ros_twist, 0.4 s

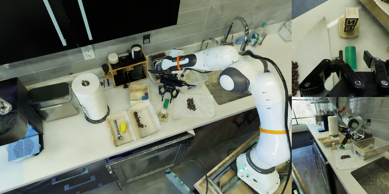R 594 102 53, -35 44 -82, 78 63 0, 52. Camera 74 634 1188, 46 -32 -83, -58 -82 0

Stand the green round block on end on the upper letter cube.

twist: {linear: {x: 0.000, y: -0.001, z: 0.000}, angular: {x: 0.00, y: 0.00, z: 0.00}}
gripper: {position: 0.052}
